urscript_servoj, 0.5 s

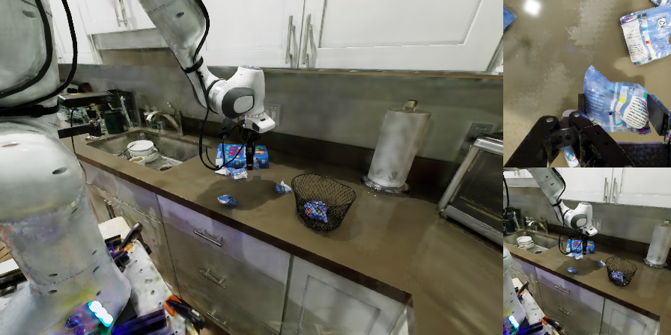R joints 7 12 2 -131 12 151 46, 561 99 104, 14 13 -98, 72 67 19, 61. Camera 49 -420 448, 63 63 -45, 71 -70 1
servoj([0.1265, 0.2027, 0.0270, -2.2888, 0.2058, 2.6398, 0.8113])
rq_move(77)

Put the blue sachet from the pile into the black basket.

servoj([0.0822, 0.1285, -0.0332, -2.2163, 0.1342, 2.4371, 0.7844])
rq_move(193)
